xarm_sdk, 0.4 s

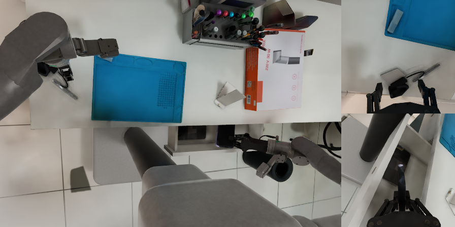R 97 -310 134, 7 78 -63, 77 36 53, 12. L 356 298 213, -1 2 -100, -96 -26 0, 71. Camera 294 207 892, -11 -31 -94, 5 -95 31
right.set_servo_cartesian([96.6, -309.7, 134.1, 140.0, -35.0, 140.7])
right.set_gripper_position(144)
left.set_servo_cartesian([355.6, 297.9, 213.3, 179.7, 1.3, -74.7])
left.set_gripper_position(835)

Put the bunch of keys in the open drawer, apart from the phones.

right.set_servo_cartesian([112.6, -312.4, 110.0, 135.0, -21.4, 155.2])
right.set_gripper_position(0)
left.set_servo_cartesian([344.1, 365.6, 216.0, 180.1, 6.1, -70.9])
left.set_gripper_position(839)
